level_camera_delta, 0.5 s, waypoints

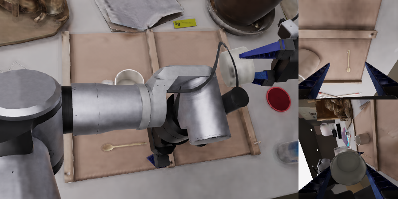R 292 452 253, -94 33 6, 32 94 -11, 85. L 105 632 116, -12 99 -3, 17 -1 -98, 102. Camera 700, 17 93 33, 98 -18 0

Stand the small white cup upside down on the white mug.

R438470496493502531480 L451358559506489435502
